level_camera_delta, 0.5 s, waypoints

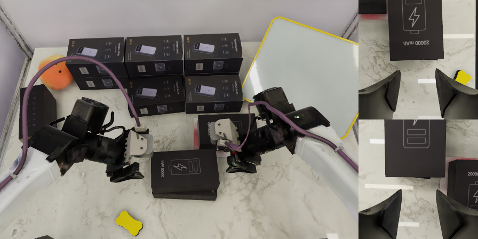R 111 707 255, -71 70 -4, -6 0 100, 50. L -109 689 237, 76 65 2, 3 -1 -100, 51. Camera 850, -2 89 47, 100 2 0

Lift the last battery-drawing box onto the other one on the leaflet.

R500500491499499504501 L498511502499496503499
